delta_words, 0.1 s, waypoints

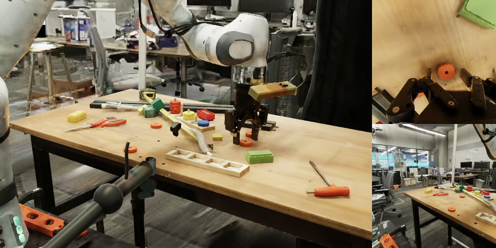R 169 423 1180, 0 100 0, -83 0 -55, 60. Camera 437, 0 30 95, 100 0 0

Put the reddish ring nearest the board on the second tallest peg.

R down 1 tipaway 0 close 40
